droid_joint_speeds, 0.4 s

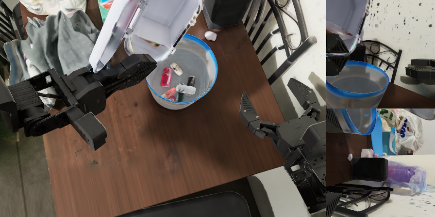R joints 49 -9 -6 -147 -10 17 3, 376 -243 141, 96 11 -27, 11 -99 0, 108. L joints 70 120 47 -120 -1 -7 10, 436 11 213, 42 -87 -27, -28 16 -95, 5. Camera 159 29 777, 29 -5 -95, -18 -98 0

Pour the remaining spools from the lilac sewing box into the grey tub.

[0.00, 0.00, 0.00, 0.00, 0.00, 0.00, 0.00, 0.00, 0.50, 0.31, 0.18, 0.17, 0.00, 0.34, 0.88, 1.00]
